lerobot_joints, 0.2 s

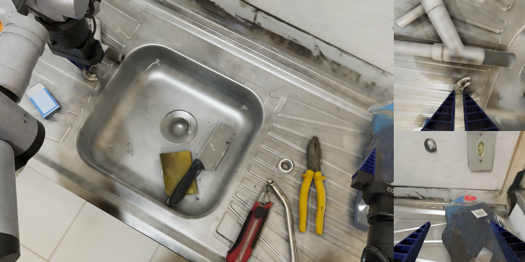R joints -10 -9 -4 -116 -18 45 -96, 533 -217 225, 95 15 -28, 15 -99 -4, 103. L joints -59 57 -34 -33 68 85 94, 428 484 121, 0 0 -100, 18 -98 0, 14. Camera 185 45 1029, 25 14 -96, 49 -87 0
{"right_j1.pos": -9.6, "right_j2.pos": -8.8, "right_j3.pos": -3.6, "right_j4.pos": -115.8, "right_j5.pos": -18.2, "right_j6.pos": 44.6, "right_j7.pos": -95.6, "right_grip.pos": 100, "left_j1.pos": -59.4, "left_j2.pos": 56.9, "left_j3.pos": -33.9, "left_j4.pos": -33.2, "left_j5.pos": 68.5, "left_j6.pos": 85.4, "left_j7.pos": 94.2, "left_grip.pos": 13}

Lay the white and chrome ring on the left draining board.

{"right_j1.pos": -9.6, "right_j2.pos": -8.8, "right_j3.pos": -3.6, "right_j4.pos": -115.8, "right_j5.pos": -18.2, "right_j6.pos": 44.6, "right_j7.pos": -95.6, "right_grip.pos": 100, "left_j1.pos": -59.9, "left_j2.pos": 56.3, "left_j3.pos": -34.1, "left_j4.pos": -32.0, "left_j5.pos": 68.3, "left_j6.pos": 85.0, "left_j7.pos": 94.7, "left_grip.pos": 25}
